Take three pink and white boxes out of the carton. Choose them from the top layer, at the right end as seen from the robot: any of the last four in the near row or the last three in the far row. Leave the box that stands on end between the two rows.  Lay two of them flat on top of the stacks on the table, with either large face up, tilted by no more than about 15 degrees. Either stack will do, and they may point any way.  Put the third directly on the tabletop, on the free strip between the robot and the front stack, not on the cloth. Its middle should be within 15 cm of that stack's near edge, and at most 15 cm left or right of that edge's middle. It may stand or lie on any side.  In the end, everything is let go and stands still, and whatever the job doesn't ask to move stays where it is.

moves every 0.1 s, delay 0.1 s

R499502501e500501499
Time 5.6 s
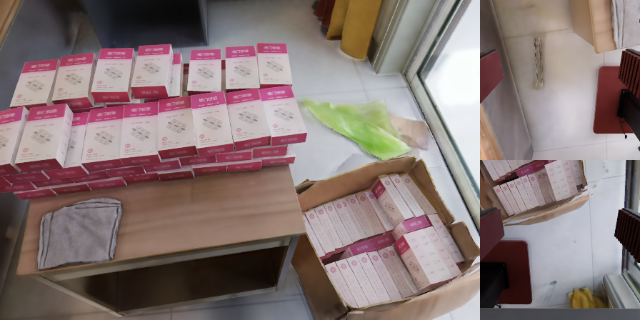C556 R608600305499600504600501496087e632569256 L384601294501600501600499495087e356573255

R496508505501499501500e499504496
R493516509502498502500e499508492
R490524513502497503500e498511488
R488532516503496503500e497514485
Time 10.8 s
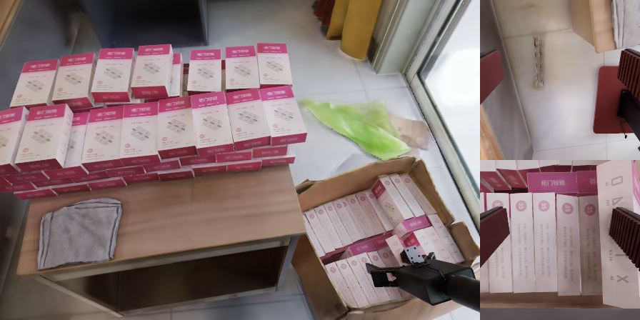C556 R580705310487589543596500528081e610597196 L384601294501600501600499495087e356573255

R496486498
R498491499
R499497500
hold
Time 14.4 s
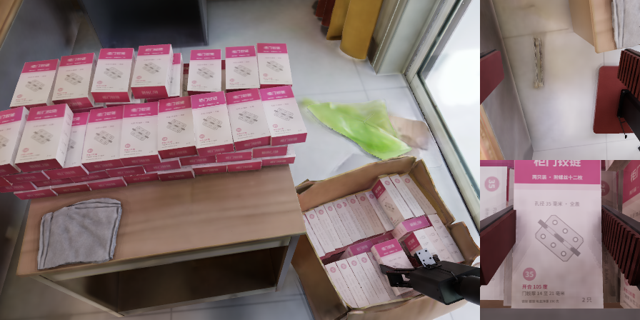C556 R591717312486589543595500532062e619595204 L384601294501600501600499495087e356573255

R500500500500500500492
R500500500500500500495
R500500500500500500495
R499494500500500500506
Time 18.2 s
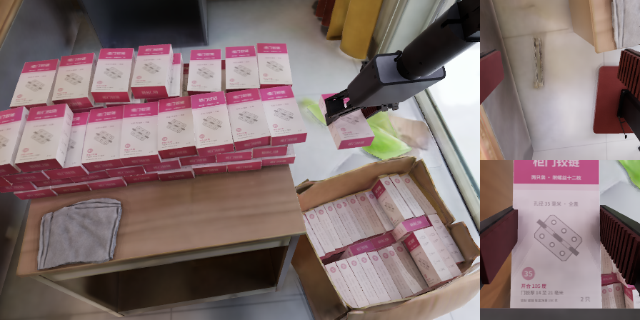C556 R546627360489592538599505516060e577574254 L384601294501600501600499495087e356573255

R478450501498502501500e476471516
R487470500e486482509
R494488500e495494503
R498497500
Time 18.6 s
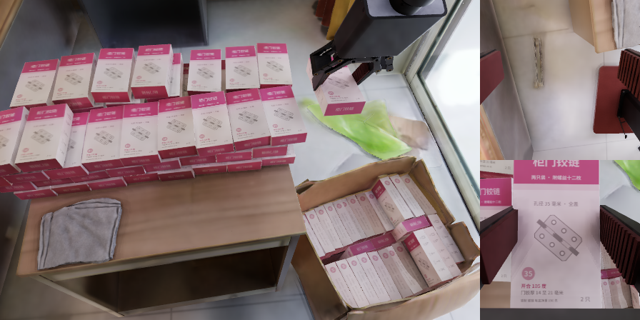C556 R538609361488592536599507514060e568563260 L384601294501600501600499495087e356573255

hold
hold
hold
R488499500500499501500e498498500
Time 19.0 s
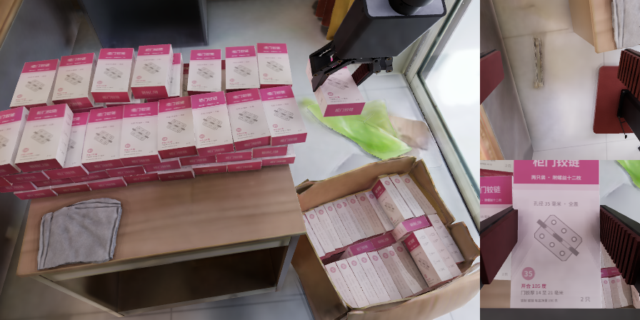C556 R538610361488593536599507513060e568562261 L384601294501600501600499495087e356573255

R456498497501496501500e491491501
R420497491502492501500e483483502
R396498482503489500500e477475502
R394502474504488498500e474471501
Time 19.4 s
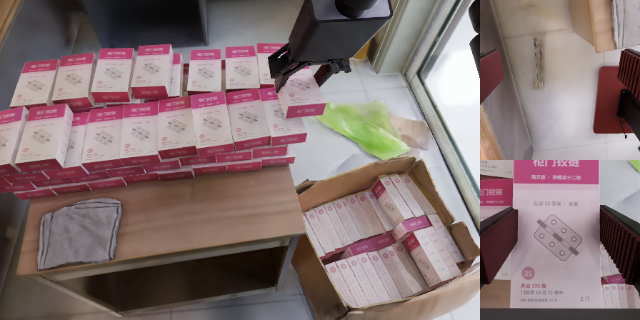C556 R516609360485592537598508519060e563558261 L384601294501600501600499495087e356573255

R408507470505490496500e475470500
R430510473505493495500e479472499
R454509481505495496500e483477499
R476506490504497497500e491487499
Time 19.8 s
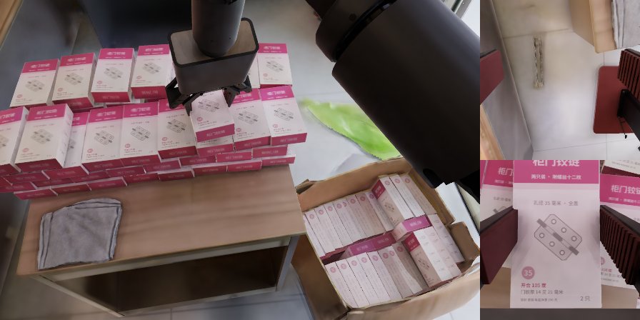C556 R480612350485590541595503530060e554547262 L384601294501600501600499495087e356573255

R492502497e496494500
hold
hold
hold
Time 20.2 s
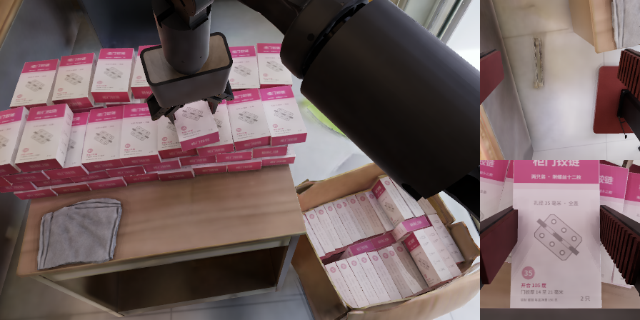C556 R476613349486589542595500532060e552544261 L384601294501600501600499495087e356573255

hold
R500506502
R501512503
R502514503
R501511502
R501509500e503496504
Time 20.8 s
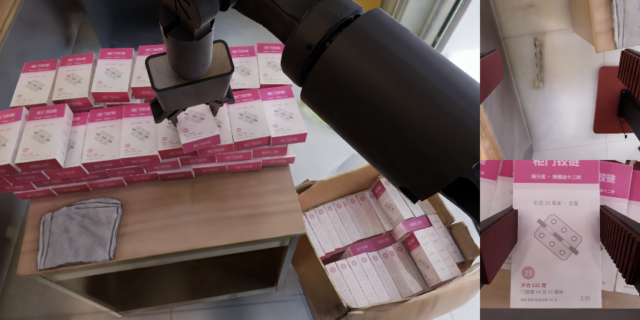C556 R476617350486589542595500532060e552544262 L384601294501600501600499495087e356573255

R501505500500500500521e503496505
R500501500500500500521
R500500501500500500516
hold
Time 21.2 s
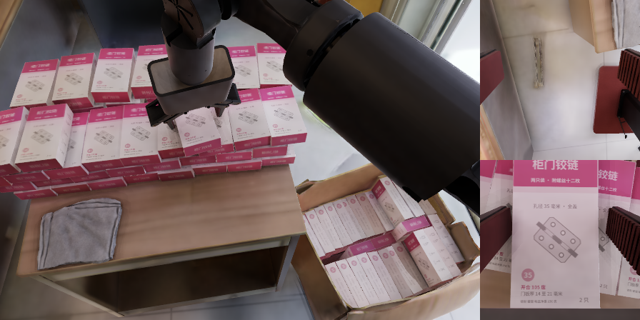C556 R476618350485589543595500532078e553544262 L384601294501600501600499495087e356573255

hold
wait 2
R500494500
R500488499
R500485500
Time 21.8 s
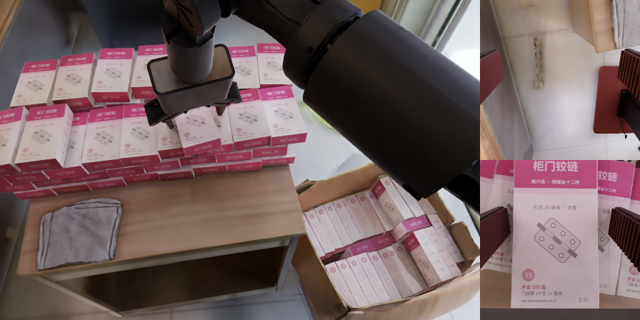C556 R476617350485589543595500532080e553543263 L384601294501600501600499495087e356573255

R500485501
R500486501
R500485501e502488507
R500485500e503488507
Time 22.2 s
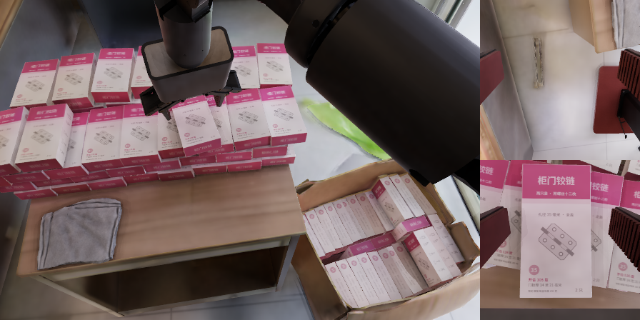C556 R476611350485589543595500532080e553541264 L384601294501600501600499495087e356573255

R501488501
R500494501
hold
hold
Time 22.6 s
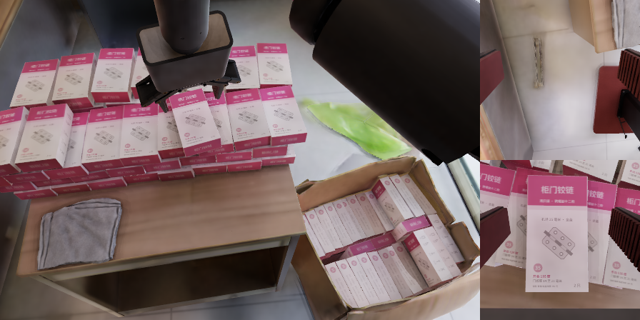C556 R476607350485589543595500532080e554539265 L384601294501600501600499495087e356573255

hold
hold
R506501502499500500500e502502501
R523503507496501501500e512510505
R546505515493502502500e525521509
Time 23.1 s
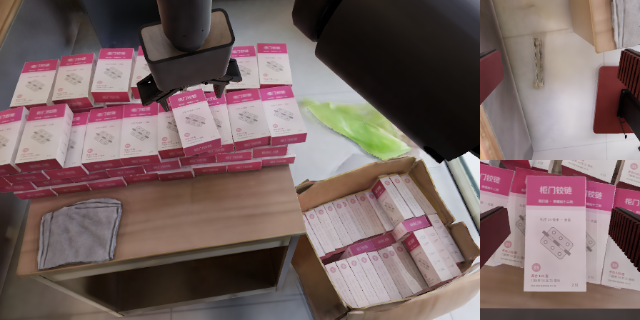C556 R478607351485590542595501533080e556540266 L384601294501600501600499495087e356573255

R570505523492504503500e536529510
R590504527493505503500e544534509
R603503528495506502500e548534506
R604502523497507501500e546530503
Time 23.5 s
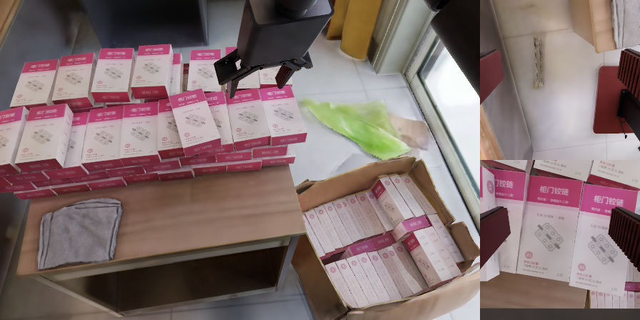C556 R508608358483593533595507529080e570551269 L384601294501600501600499495087e356573255

R589500516499506500500e539524500
R559500509500504499500e525514499
R525501504e511506499
R505501501
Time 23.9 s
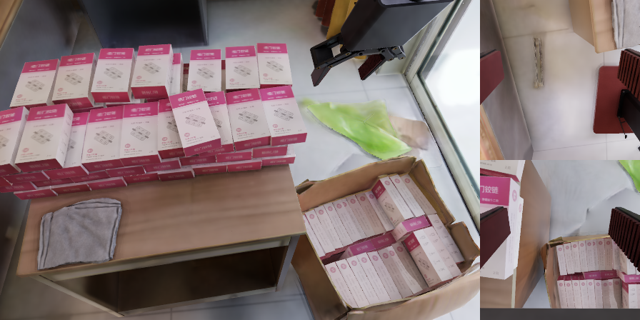C556 R540609363486593533597507522080e584559269 L384601294501600501600499495087e356573255

hold
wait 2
R502505500e502503498
R506521499500499500500e508512493
R514541498501498501500e516524485
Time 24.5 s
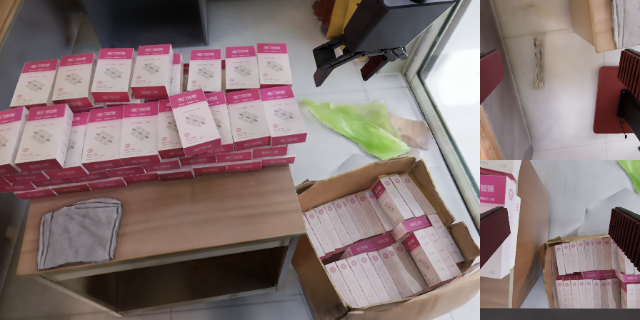C556 R541610363486593533597507523080e586561267 L384601294501600501600499495087e356573255

R522561494e524535476
R530575489501499500500e530540468
R538585481502498500500e535543459
R545590472502498500500e540544449
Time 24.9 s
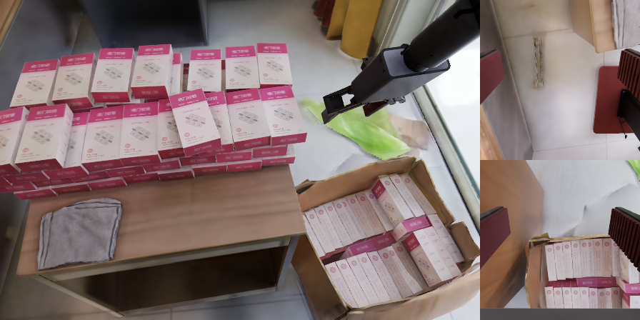C556 R549636360483592535596508526080e595574257 L384601294501600501600499495087e356573255

R551590463502499500500e542539443
R557588453502500499500e544534436
R561581448502501498500e543526433
R560569445502501498500e539518435
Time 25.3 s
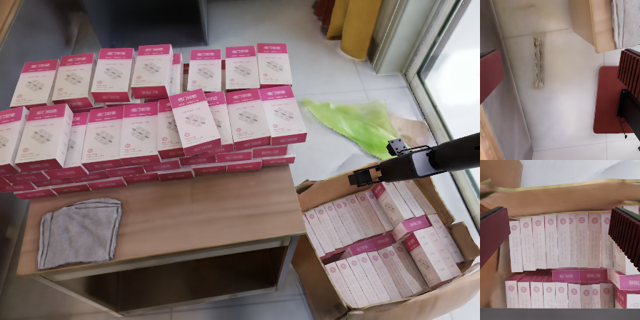C556 R570671344483591539596506528080e610589233 L384601294501600501600499495087e356573255

R558559443502501498500e536511436
R553548445501501498500e531504442
R545536452501501498500e525500452
R535524463e518498463
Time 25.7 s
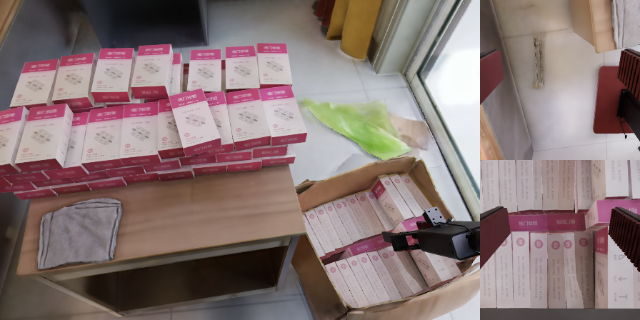C556 R590693322486590542596502528080e623594208 L384601294501600501600499495087e356573255

R521514477500501498500e511498478
R508506491e505499491
R501501498
R501500500
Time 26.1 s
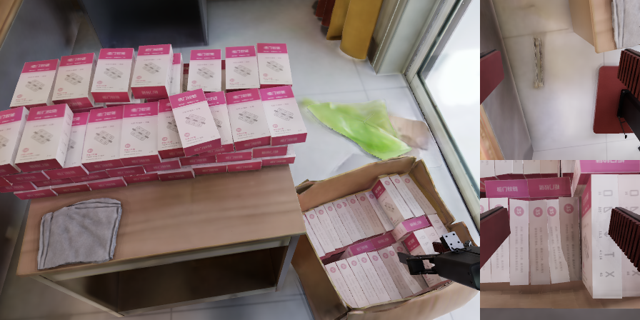C556 R597698314488590543596500527080e627593200 L384601294501600501600499495087e356573255

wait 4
R499506500
R499512499
R499514498
R499512500500499501500
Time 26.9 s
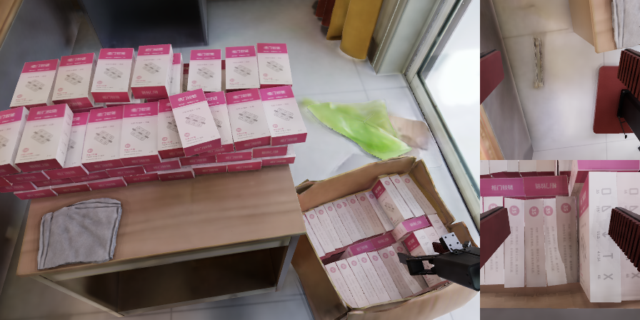C556 R598700315488589543596499527080e627593200 L384601294501600501600499495087e356573255

R499512500
R500512500
R494507498
R489502496
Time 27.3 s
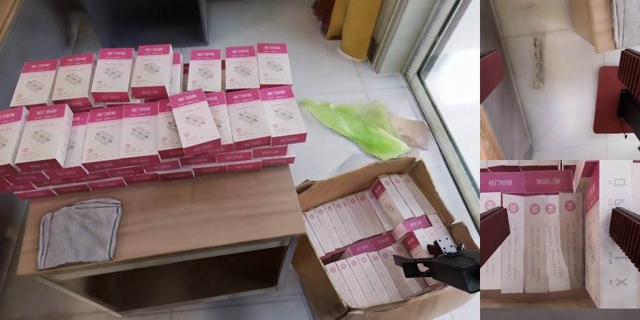C556 R597704315487589544596500528081e626593202 L384601294501600501600499495087e356573255

R491501496
R490501496
R490501496
R490501495
